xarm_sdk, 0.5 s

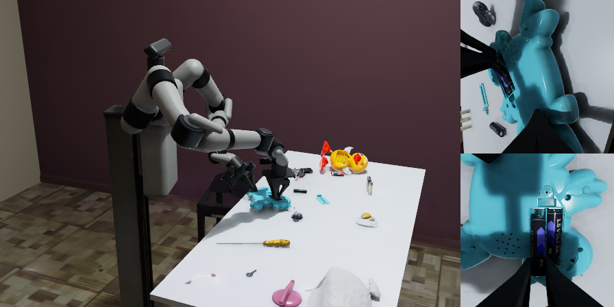R 469 -83 46, -8 12 -99, 84 54 0, 13. L 387 -22 37, 69 -36 -63, -66 5 -75, 0. Base. Camera 592 -1750 807, -16 93 -34, 99 17 0
right.set_servo_cartesian([469.4, -83.2, 46.2, -180.0, -8.4, 123.0])
right.set_gripper_position(124)
left.set_servo_cartesian([387.2, -22.1, 36.6, -129.8, -11.5, -107.8])
left.set_gripper_position(0)
base.move(0.0, 0.0, 0.0)

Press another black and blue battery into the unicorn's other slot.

right.set_servo_cartesian([469.9, -83.5, 41.5, -180.5, -8.1, 122.8])
right.set_gripper_position(71)
left.set_servo_cartesian([385.3, -20.3, 34.7, -131.0, -11.2, -107.2])
